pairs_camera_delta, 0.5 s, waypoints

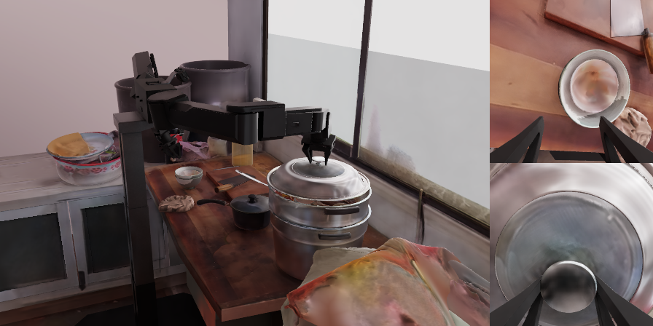R 250 -7 1563, 9 83 56, 92 14 -35, 50. L -348 -34 2332, 46 83 32, 57 0 -82, 59. Camera 923, 0 -94 -34

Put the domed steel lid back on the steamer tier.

R: position x=+6 y=+5 z=-1 rotation rx=+0.2 ry=+1.4 rz=-0.3 grip=-42 | L: position x=+2 y=+0 z=+0 rotation rx=+0.0 ry=+0.1 rz=-0.3 grip=+2
